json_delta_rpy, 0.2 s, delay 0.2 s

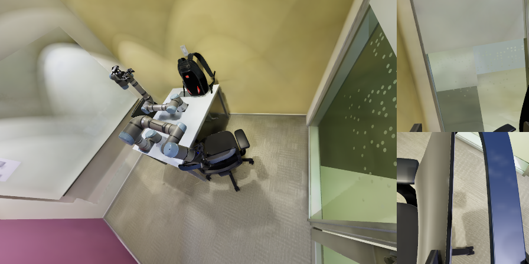R 816 -375 263, 34 25 -91, 59 -81 0, 70. L -92 104 684, 99 9 -14, 7 -98 -16, 87. Camera 1160 -546 978, -56 37 -74, 82 39 -42

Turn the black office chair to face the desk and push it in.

{"right": {"position": {"x": -0.1, "y": 7.7, "z": 0.1}, "rotation": {"roll": 0.2, "pitch": -0.3, "yaw": 1.2}, "grip": 0.79}}
